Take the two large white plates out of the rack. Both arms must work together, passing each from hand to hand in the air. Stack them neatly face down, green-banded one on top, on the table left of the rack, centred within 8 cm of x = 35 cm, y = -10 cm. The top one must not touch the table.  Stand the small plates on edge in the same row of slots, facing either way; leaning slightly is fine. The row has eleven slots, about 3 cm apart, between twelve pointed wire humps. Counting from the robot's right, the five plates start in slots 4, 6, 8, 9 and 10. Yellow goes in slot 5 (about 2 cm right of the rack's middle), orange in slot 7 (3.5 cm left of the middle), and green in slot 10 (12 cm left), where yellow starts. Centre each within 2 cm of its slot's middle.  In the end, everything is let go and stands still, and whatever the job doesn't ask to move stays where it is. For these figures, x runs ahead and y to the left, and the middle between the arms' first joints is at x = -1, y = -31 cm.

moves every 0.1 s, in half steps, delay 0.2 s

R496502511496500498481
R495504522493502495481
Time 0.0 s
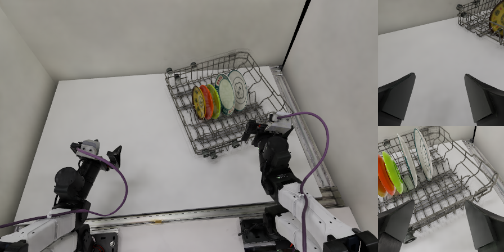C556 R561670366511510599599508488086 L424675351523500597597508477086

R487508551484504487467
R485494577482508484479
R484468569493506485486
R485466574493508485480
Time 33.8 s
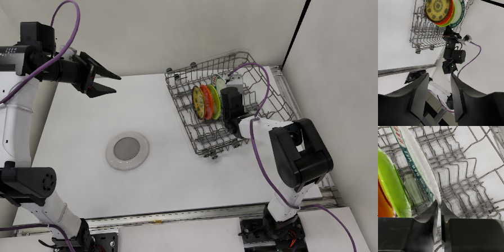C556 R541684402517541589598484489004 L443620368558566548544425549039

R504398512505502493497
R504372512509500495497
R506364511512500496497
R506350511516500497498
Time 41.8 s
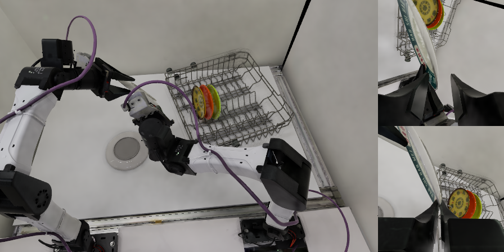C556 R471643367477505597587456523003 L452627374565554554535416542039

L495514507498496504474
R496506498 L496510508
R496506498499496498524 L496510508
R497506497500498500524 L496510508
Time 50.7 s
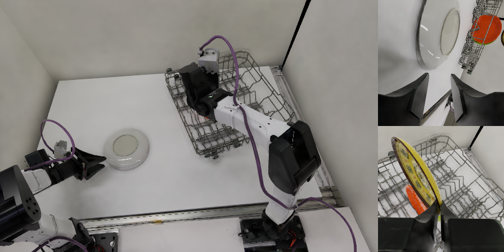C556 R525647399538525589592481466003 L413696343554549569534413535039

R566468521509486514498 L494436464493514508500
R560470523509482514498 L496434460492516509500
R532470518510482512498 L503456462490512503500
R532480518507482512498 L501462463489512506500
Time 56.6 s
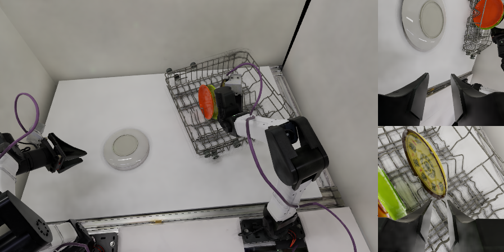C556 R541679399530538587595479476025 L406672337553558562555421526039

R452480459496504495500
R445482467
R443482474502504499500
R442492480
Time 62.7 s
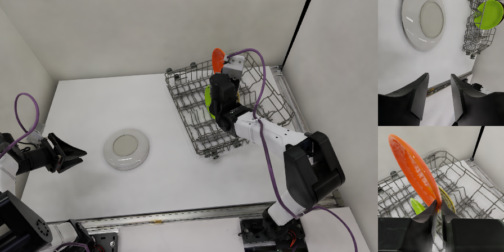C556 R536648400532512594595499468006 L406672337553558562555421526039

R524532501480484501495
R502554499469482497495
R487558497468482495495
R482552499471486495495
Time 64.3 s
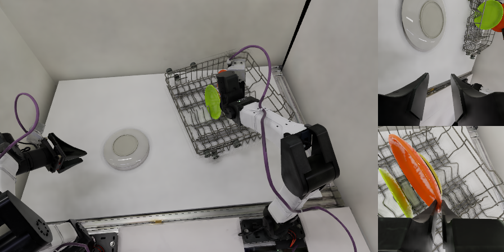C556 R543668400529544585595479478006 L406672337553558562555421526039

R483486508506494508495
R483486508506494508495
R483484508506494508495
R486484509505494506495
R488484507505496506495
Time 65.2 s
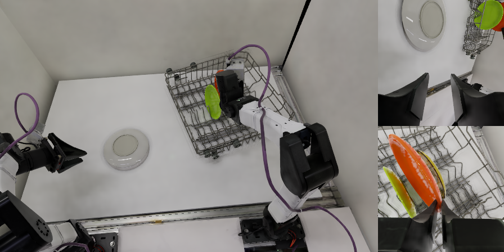C556 R541668401526544586596482480006 L406672337553558562555421526039

R502496499
R502496499
R503498497
R503498497
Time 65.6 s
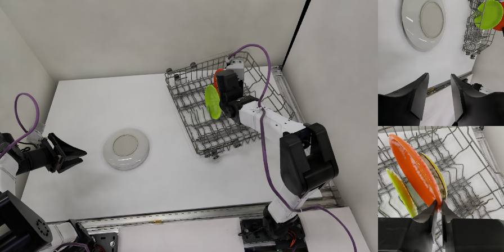C556 R541667402525543586596482481006 L406672337553558562555421526039

R503498497
R503498497
hold
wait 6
R502504499
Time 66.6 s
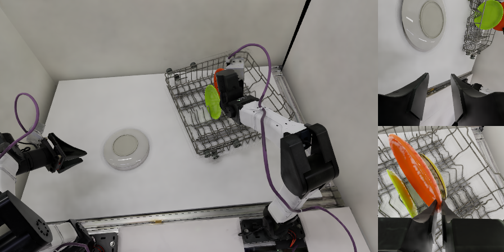C556 R541666402525543587596482481006 L406672337553558562555421526039

R502504499
R499504498498504501495
R495506497497506500495
R491510495494510499495
R485512494493516501495
R487524497493518501495
R493540501493520501495
R499570498490516498495
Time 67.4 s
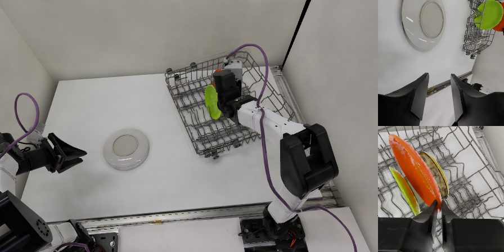C556 R539666400526544586596482479006 L406672337553558562555421526039

R502584499490512498495
R500586500493510498495
R499592496496508498495
R499588496496508498495
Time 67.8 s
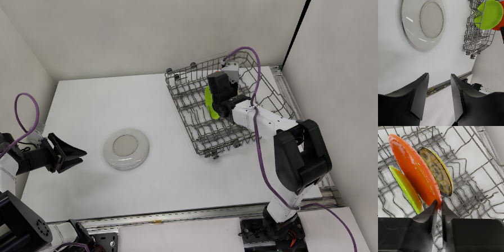C556 R537670400530545584595483476006 L406672337553558562555421526039

R499582496496506498495
R500564500499506498495
R503552500499506498495
R503544500499506498495
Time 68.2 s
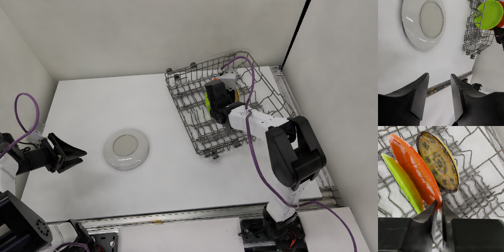C556 R536680400530546583595482475006 L406672337553558562555421526039

R503542497496506498495
R503540495496506498514
R505538493495506497511
R503536485495506497509
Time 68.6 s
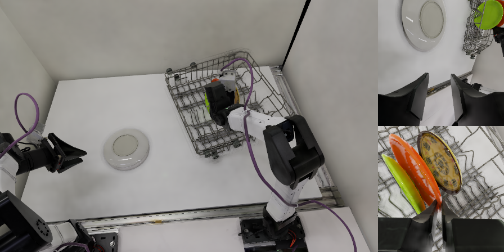C556 R536680401530545584595483475007 L406672337553558562555421526039

R502536477491506495500
R497526458491506495500
R495516443491506495500
R496488421489504493508
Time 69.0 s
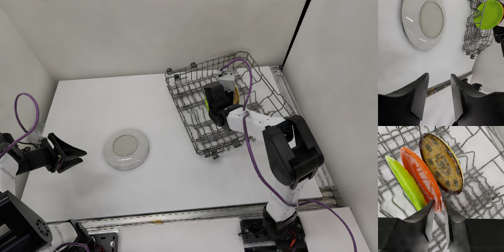C556 R534680400530544585595485474017 L406672337553558562555421526039

R500460410492504493508
R505442414495504491508
R513442420494504487500
R510492443492502481500
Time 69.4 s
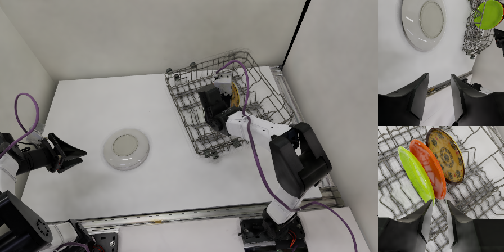C556 R530673392528543586596486476024 L406672337553558562555421526039

R505534465492500478500
R499568486492498478500
R497584497492498478500
R497582505495500481500
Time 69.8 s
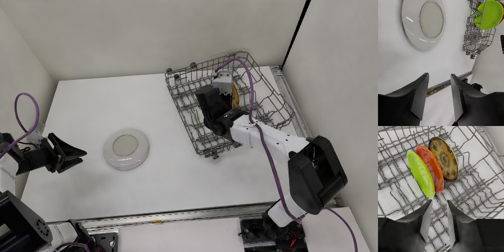C556 R528666385527539588596484478025 L406672337553558562555421526039

R495576509495500484500
R498568507496500485500
R501556504494500487500
R503554500494500487500
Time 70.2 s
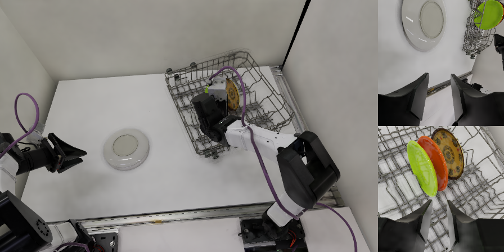C556 R526672386526538589596481480025 L406672337553558562555421526039

R504556499494500487500
R505560496493502485500
R505562496491502486500
R505560496491502486500
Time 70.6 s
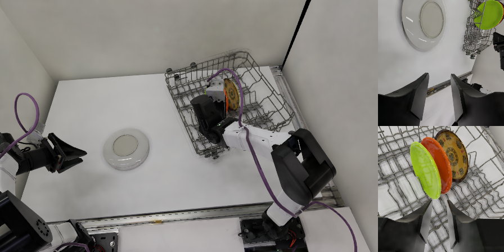C556 R525674388525535590596481480026 L406672337553558562555421526039

R508554494491502486500
R509550492490502488500
R511548491490502488500
R512548490489502486500
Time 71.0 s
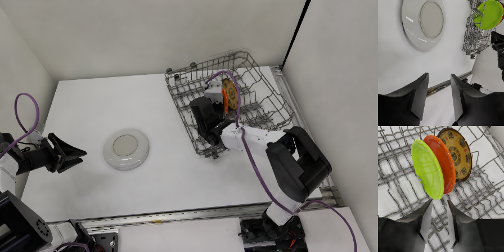C556 R524675388525534590596480481026 L406672337553558562555421526039

R512548490489502486500
R512550490489502486500
R512544490488502489500
R509528492491502492500
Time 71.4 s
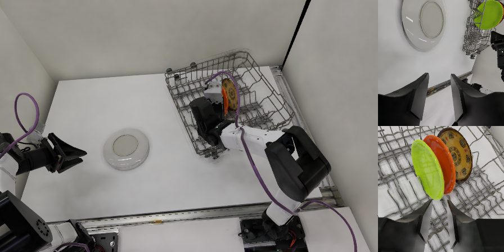C556 R524677388526535590596479481026 L406672337553558562555421526039

R505508496
hold
hold
hold
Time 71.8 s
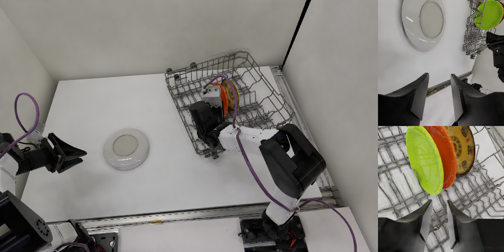C556 R526682387528537588595474481026 L406672337553558562555421526039

hold
R497496503
R497494503
R495494504
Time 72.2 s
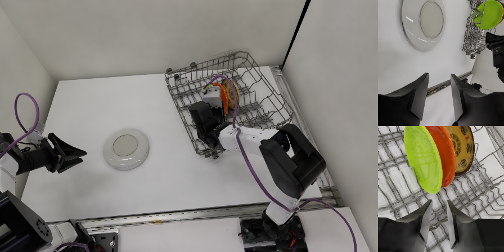C556 R526682387529538588594473481026 L406672337553558562555421526039

R497494505
R495492504
R495492504
R495494504
R497494505
R498496504
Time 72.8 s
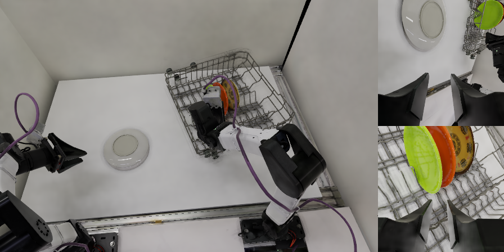C556 R526682387529538588594473481026 L406672337553558562555421526039

hold
hold
hold
hold
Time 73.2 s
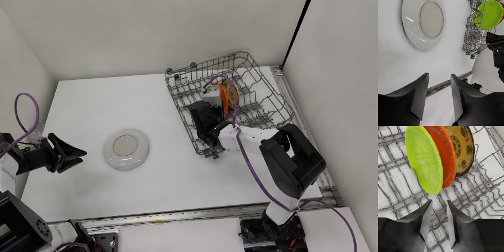C556 R525681387528538588594473481026 L406672337553558562555421526039

R505504506
R509506511500500503500
R514512527
R516516541499500506500
R518520555499498506500
R516520561499496506500
R509514552501492504500
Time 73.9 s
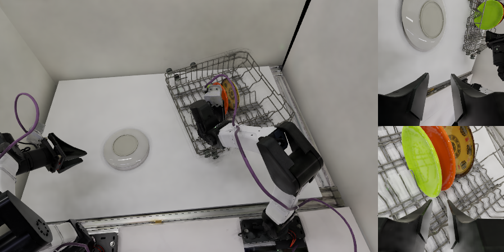C556 R528684391531539587594474478026 L406672337553558562555421526039

R502508544501492504500
R495502529503490503500
R492498522503492503500
R490496516501492502475
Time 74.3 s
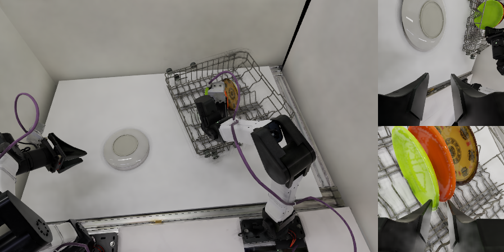C556 R530687397530539587594475478026 L406672337553558562555421526039

R491498515501494502475
R492498512501494502484
R497508503496494498495
R497498497497494500495
